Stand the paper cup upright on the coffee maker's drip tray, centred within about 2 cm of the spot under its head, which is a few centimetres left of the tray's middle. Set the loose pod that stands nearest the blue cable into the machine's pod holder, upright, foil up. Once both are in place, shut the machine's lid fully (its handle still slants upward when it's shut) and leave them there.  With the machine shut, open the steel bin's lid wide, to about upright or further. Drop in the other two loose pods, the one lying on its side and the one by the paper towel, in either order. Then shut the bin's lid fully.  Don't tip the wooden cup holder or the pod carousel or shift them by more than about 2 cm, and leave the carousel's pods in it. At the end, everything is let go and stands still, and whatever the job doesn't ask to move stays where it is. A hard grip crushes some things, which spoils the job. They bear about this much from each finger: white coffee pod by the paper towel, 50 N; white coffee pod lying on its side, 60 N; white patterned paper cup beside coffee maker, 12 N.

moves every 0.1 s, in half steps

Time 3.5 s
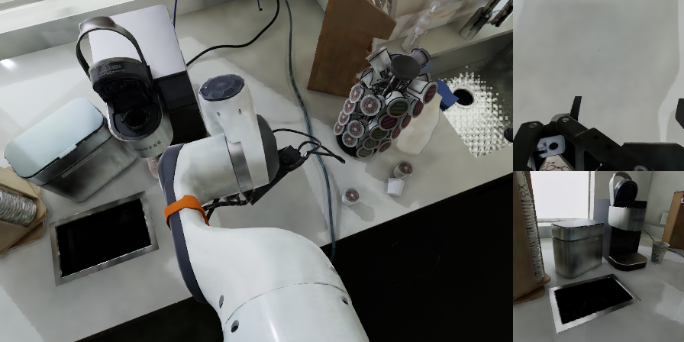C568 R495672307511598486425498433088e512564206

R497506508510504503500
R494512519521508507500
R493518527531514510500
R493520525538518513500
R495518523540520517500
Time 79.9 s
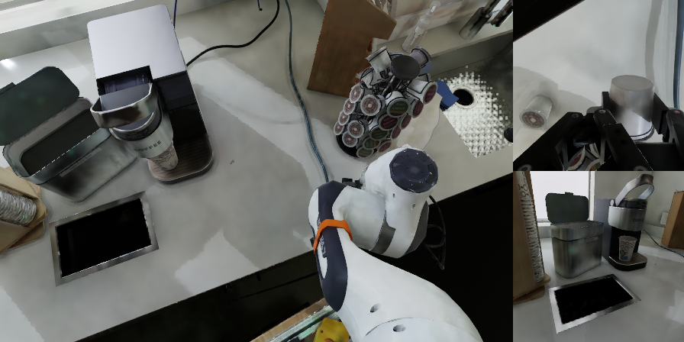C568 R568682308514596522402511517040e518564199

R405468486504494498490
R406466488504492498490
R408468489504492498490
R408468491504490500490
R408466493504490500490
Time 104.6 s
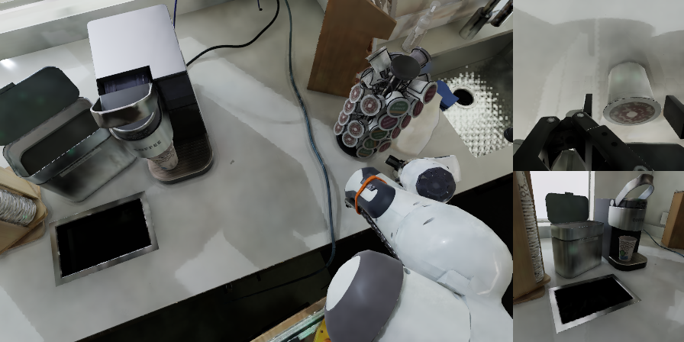C568 R612705333531585543419500559070e542581236

R498496502
R498494498
R498496496
R497496494
R497496494
R498496496
R496496497
R496496497
R496496497
R498498496
R495498495
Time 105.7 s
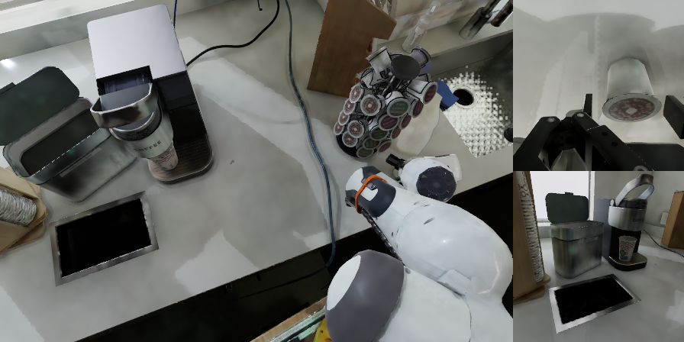C568 R612704333531584544419500559070e542581237

R495500495
R495500495
R498500496
hold
hold
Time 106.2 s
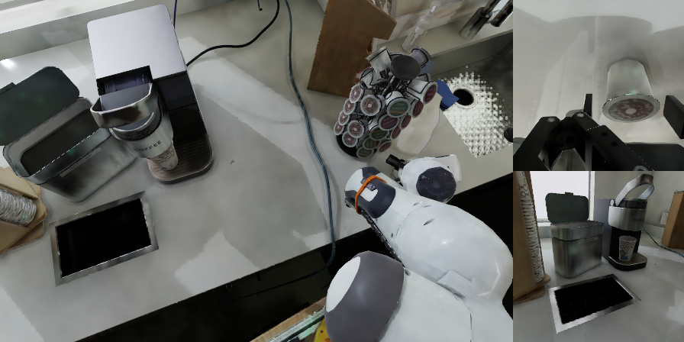C568 R612704333531584544419500559070e542581236

hold
R500502498498500502460
R500502500498500502460
R500502500498500500460
R500500500500500500460
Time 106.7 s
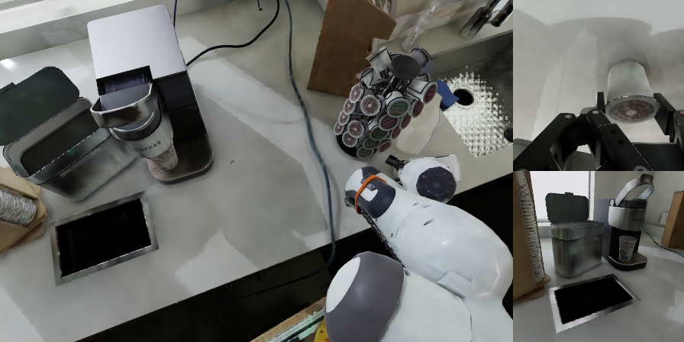C568 R612704332531585543419500559050e542581236

R502500500500500500460
R502500500500500500460
R500500500500500500460
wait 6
R500474498
R498448496
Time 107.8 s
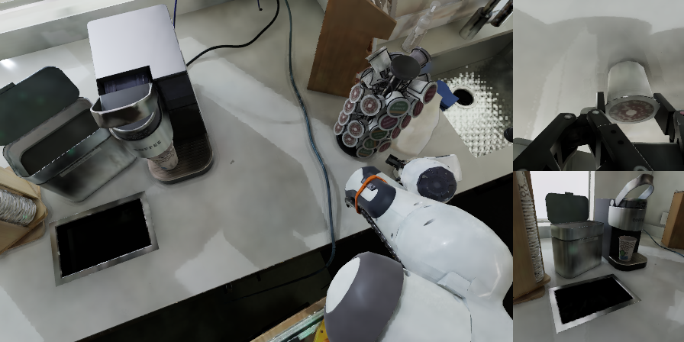C568 R612704332531585543419500559050e542581236

R491418489
R482396482
R453398460500506502490
R424408439500510502490
R407438429500514504490
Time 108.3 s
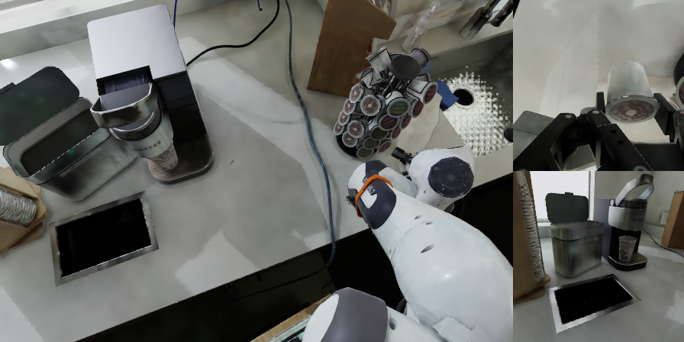C568 R607686329532585543420500559050e533572226

R398462426500514504490
R403478429503516506490
R409484433505516505490
R411484436505514505490
R412482442505514505490
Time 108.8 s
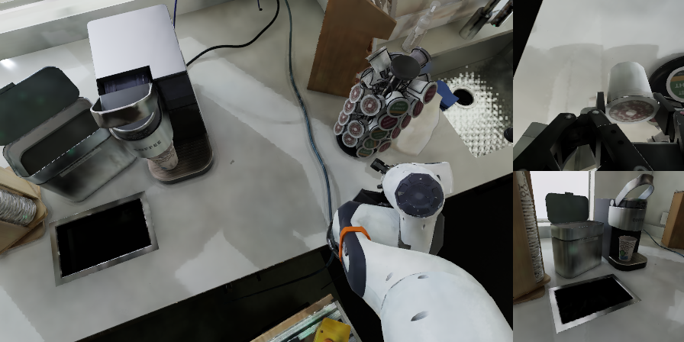C568 R592682319533585541423499564050e524566213

R411478449507512507490
R408474455507512507490
R406474459507510505490
R405472463507508505490
R405472467507508507490
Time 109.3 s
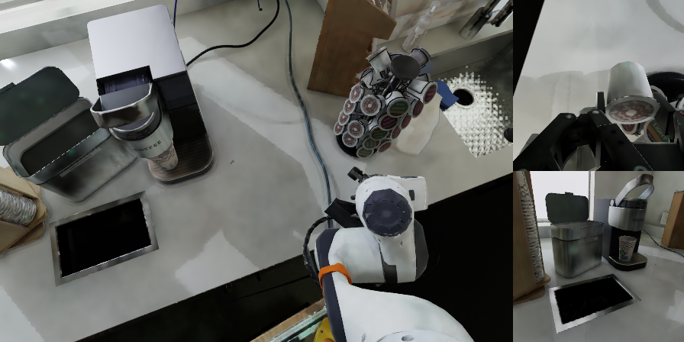C568 R573679311531585542427494568050e517564198

R410470471507508507490
R406470477507506509490
R401468484509506509490
R400468488509504511490
R400468492509504511490
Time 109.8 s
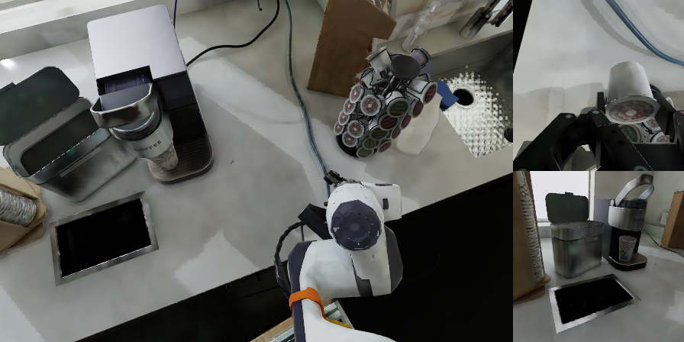C568 R556675308528585544428489568049e512564185

R401468496508502513490
R401468498508502513490
R401468500508502515490
R399468500508500515490
R403468500508500515490
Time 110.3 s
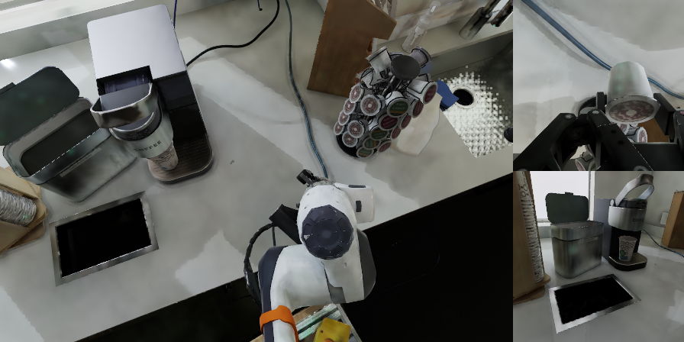C568 R538670308520586547427481566049e512566175

R401468500506500517490
R401468500506500517490e529514456
R403468502506500517490
R403468502504502520490
R403470502505502522490
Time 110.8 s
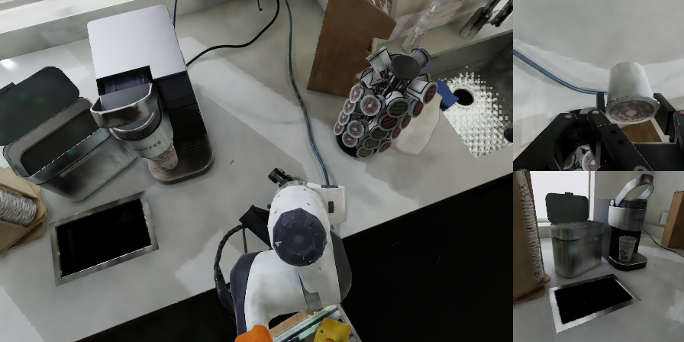C568 R520665307511587549427473563049e515568168

R405470502503502522490
R406470504503500522490
R406470504501502522490
R406468506501502522490
R406466508499502522490
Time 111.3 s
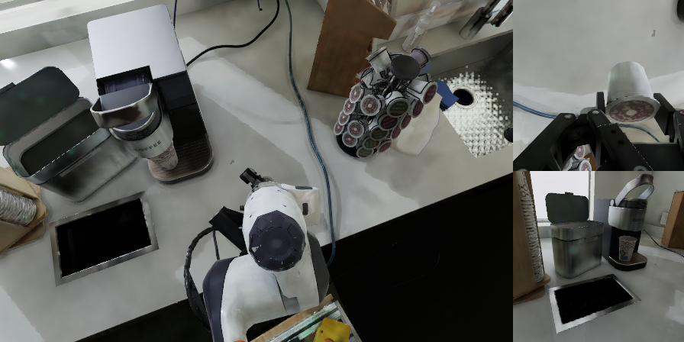C568 R504662306500587549429465561049e520569165

R404466510499504522490
R405466512497504523490
R403468512497504523490
R401468512495506521490
R403470512495506521490
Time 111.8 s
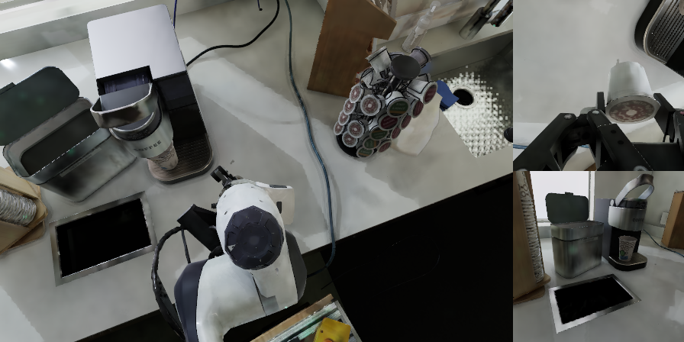C568 R487658305488587547433458561049e524569166

R401472514493508521490
R399474517491508521490
R402476518488510520490
R400478519488510518490
R398478519488510518490
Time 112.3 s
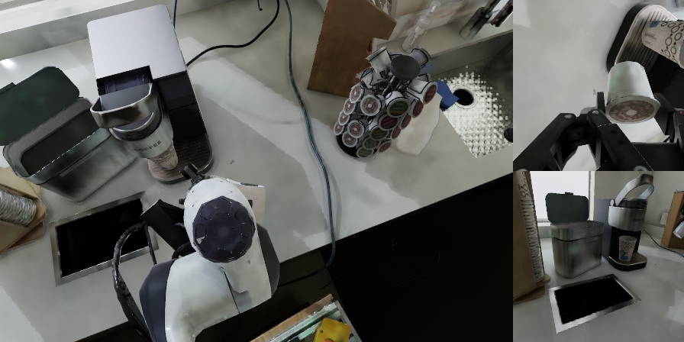C568 R467653303477587543440452564049e526568170

R398480519488508516490
R396478519488508516490
R396478521488508514490
R396478521488508514490
R394478521489508511490
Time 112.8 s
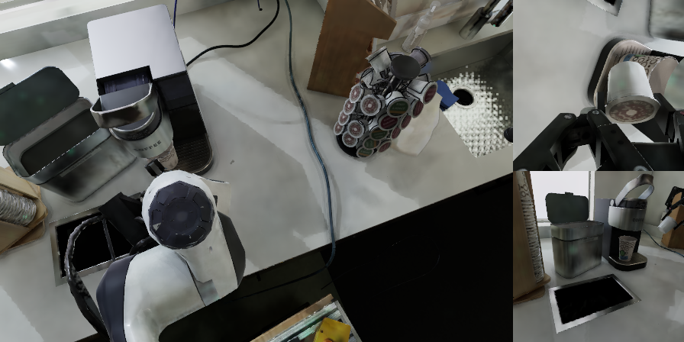C568 R450649302469587538444451567049e524566177

R394478521491506511490
R394478519491506511490
R393478517493502509490
R393478517495500509490
R395478517495498507490
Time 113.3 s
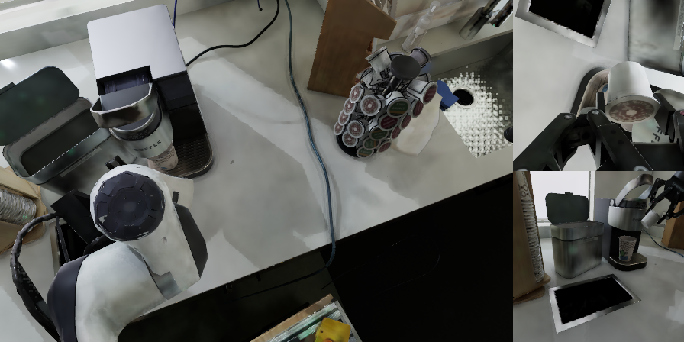C568 R432645301464586535444450566049e521565183

R394478521497498506490
R390476524499496506490
R392478525501496506490
R390480536501498506490
R391482548503500506490
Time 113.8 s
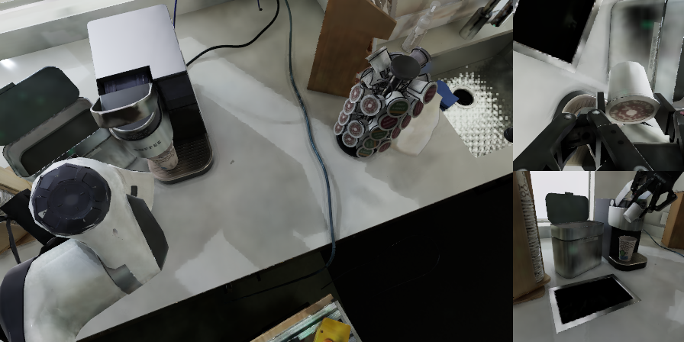C568 R416640300459585533441448562049e515564190

R392486556503502506490
R394490572505504505490
R398494585506506503490
R401498593506508503490
R403504599506510503490
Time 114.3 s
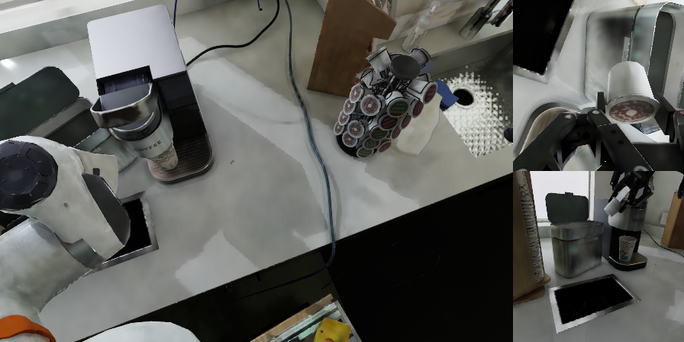C568 R402637307458584534440446559049e507564199

R402508603506510503490
R406510604508510503490
R404516605508510503490
R404520603506510503490
R403522599506510503490
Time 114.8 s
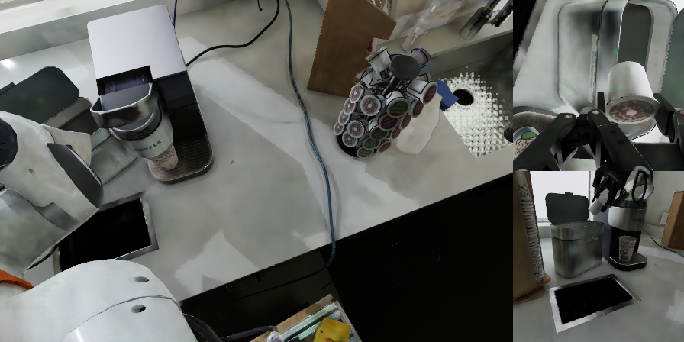C568 R389639319459584537440445559049e497567212

R407524592504508503490
R414524583504508503490
R424524572502508504490
R435522560502506504490
R446518553500506504490
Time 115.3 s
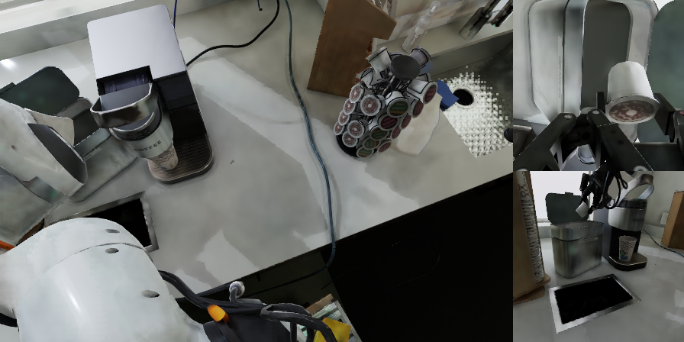C568 R378642329459583539441444558049e488573223

R457516544500506502490
R463514539500506502490
R466514534500506502490
R468516532500506500490
R471518530500506500490
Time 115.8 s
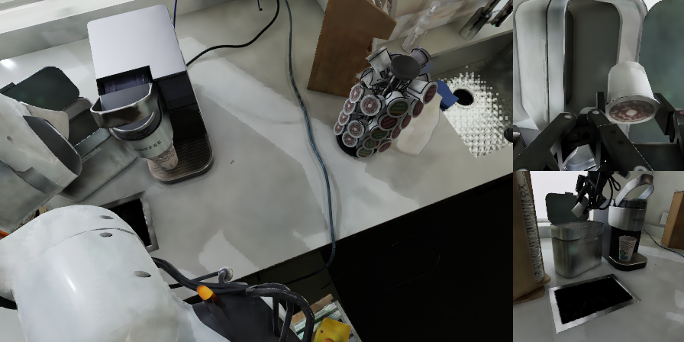C568 R373642333458582539442443558049e484575227

R471518530500506500490
R473518530500506500490
R477516527500508500490
R479514523500508500490
R482514520500508500490
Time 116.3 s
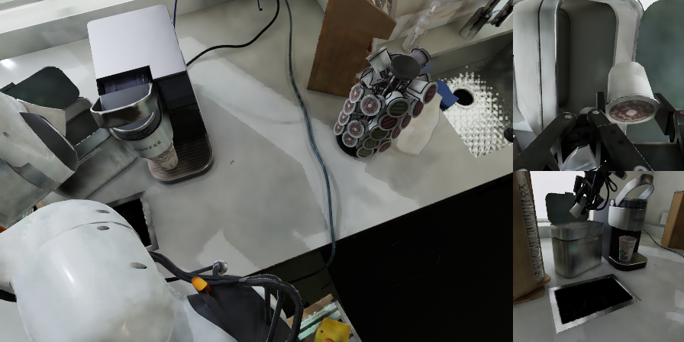C568 R371643335458582539442443558049e483577228

R484514520500506500490
R486514520500506500490
R488514520500506500490
R488514518500506500490
R491510511
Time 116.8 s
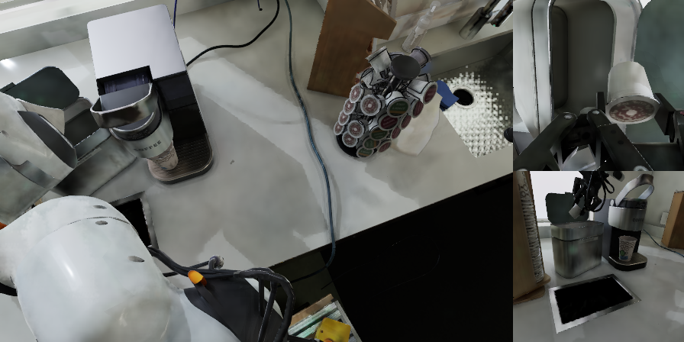C568 R370644336459582540443443559049e481578230

R495504507
hold
R502496500
R504496498
R504498498
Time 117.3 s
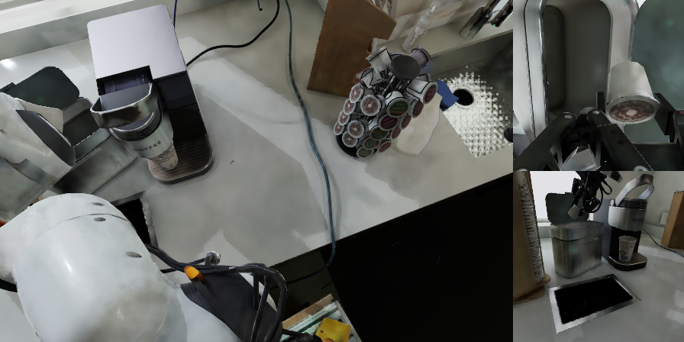C568 R369645338459582540443443560049e480579231

R504500498
R504500498
R503500496
R503500496
R503500496
R504500498
R504500498
R504500498
R504498498
R504498498
R504500498
R504500498
R504500498
R504500498
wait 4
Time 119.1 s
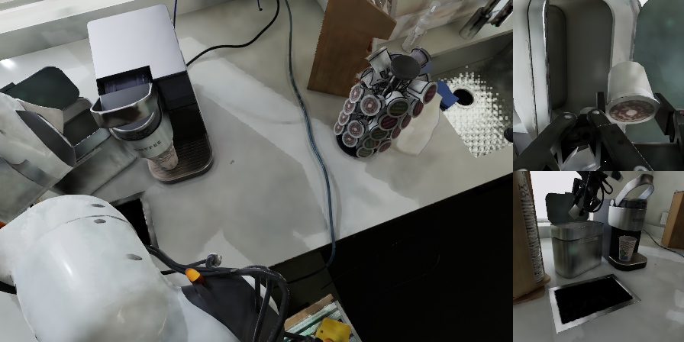C568 R370645337460582540443443560049e481579230

hold
hold
R498500500500500502517
R498500500500500502517
R498500500500500502517
R498500500500500502511
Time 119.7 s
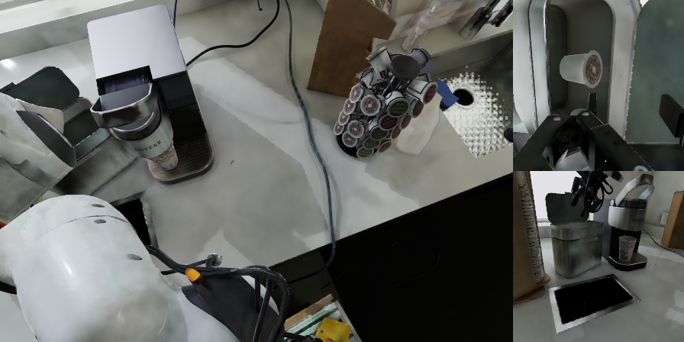C568 R370645337460582540443443560063e481579230

hold
hold
hold
hold
hold
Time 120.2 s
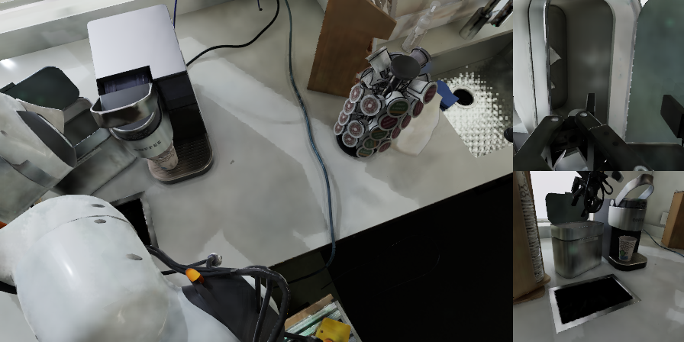C568 R370645337460582540443443560066e481579230

hold
hold
hold
R499476506
R498452514502502502500
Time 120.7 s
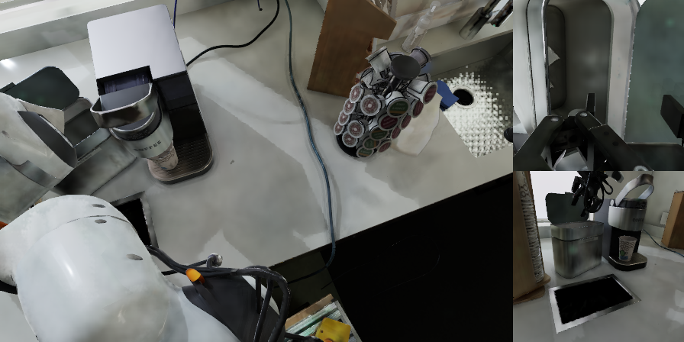C568 R370644338459582541444442559066e481579230

R497422525
R494404533504502501500
R483416544
R470434554500502500500
R457476560
